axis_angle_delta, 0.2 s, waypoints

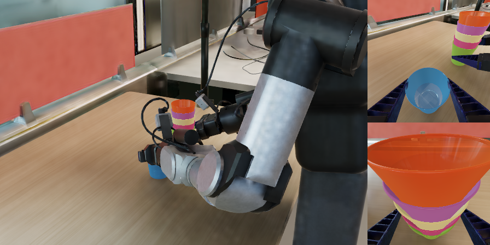R 447 -250 58, 94 13 -33, 14 -99 0, 103. L 432 -68 79, 65 -70 -30, -73 -68 0, 77. Camera -108 927 618, 39 -84 -37, -91 -42 0

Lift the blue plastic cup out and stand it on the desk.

right position: 0.0 -0.2 0.1; rotation: -0.45 0.17 -0.88 0.2
left position: 0.0 0.0 0.0; gripper: 3.7
